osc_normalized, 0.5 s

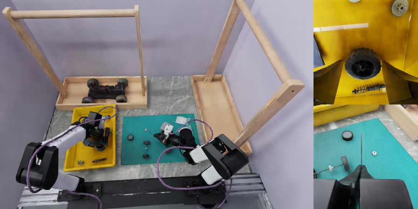R 249 -72 85, 48 86 -16, 88 -46 11, 1. L 236 240 25, 25 -3 -97, -8 -100 1, 70. Camera -156 -49 972, 57 -3 -82, -5 -100 1

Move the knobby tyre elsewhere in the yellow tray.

[0.000, 0.000, 0.000, 0.000, 0.000, 0.000, 1.00, 0.004, 0.002, 0.041, 0.000, 0.001, -0.003, -0.62]
